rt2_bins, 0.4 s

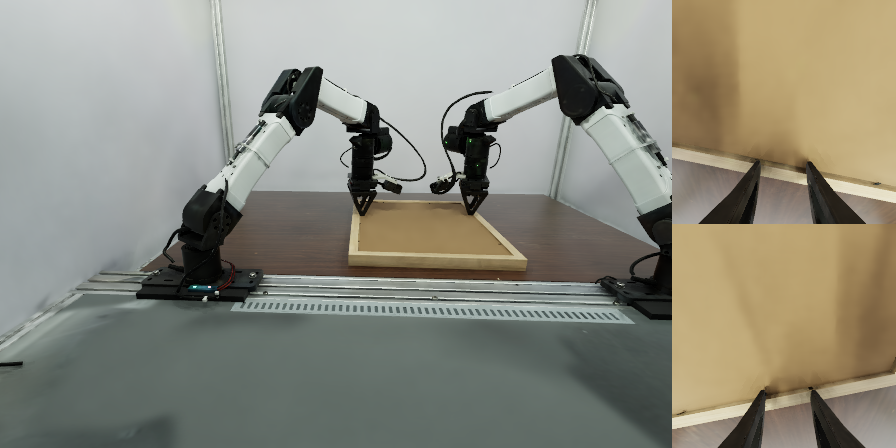R 406 -181 39, 8 -2 -100, 98 -18 8, 44. L 392 120 37, 6 1 -100, -98 -17 -7, 47. Camera -560 130 303, 95 6 -31, 6 -100 0

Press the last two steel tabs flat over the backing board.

0 128 128 129 129 128 128 138 129 128 128 128 127 127 128
